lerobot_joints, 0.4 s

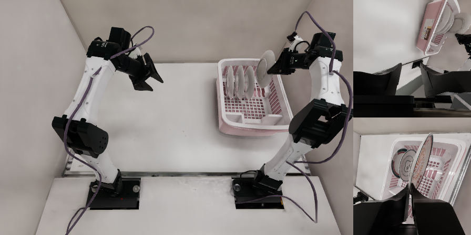R joints -22 111 112 -53 -40 -14, 461 -379 250, 64 43 -64, 25 -90 -35, 4. L joints -12 102 115 -74 29 -36, 355 126 295, 30 -56 -77, 19 -76 62, 58. Camera -104 39 843, 48 0 -88, -1 -100 -1
{"right_j1.pos": -22.1, "right_j2.pos": 110.9, "right_j3.pos": 111.6, "right_j4.pos": -53.4, "right_j5.pos": -40.2, "right_j6.pos": -14.4, "right_grip.pos": 5, "left_j1.pos": -11.9, "left_j2.pos": 102.3, "left_j3.pos": 114.5, "left_j4.pos": -73.6, "left_j5.pos": 28.9, "left_j6.pos": -36.0, "left_grip.pos": 63}

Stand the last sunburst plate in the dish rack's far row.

{"right_j1.pos": -21.7, "right_j2.pos": 109.0, "right_j3.pos": 100.6, "right_j4.pos": -44.3, "right_j5.pos": -39.7, "right_j6.pos": -14.2, "right_grip.pos": 0, "left_j1.pos": -11.9, "left_j2.pos": 102.3, "left_j3.pos": 114.5, "left_j4.pos": -73.6, "left_j5.pos": 28.9, "left_j6.pos": -36.0, "left_grip.pos": 64}
